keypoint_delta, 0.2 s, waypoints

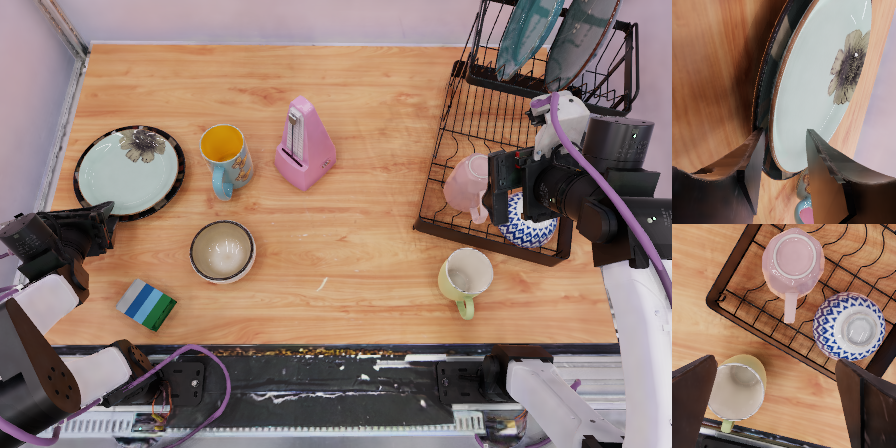R 279 582 290, -16 73 67, 97 -2 26, 85. L -423 770 331, -20 58 79, 3 -80 60, 30. Camera 819, 2 93 37, 100 -2 0

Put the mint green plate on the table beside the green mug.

R500500500496500498504500501 L504510509504507496503499500
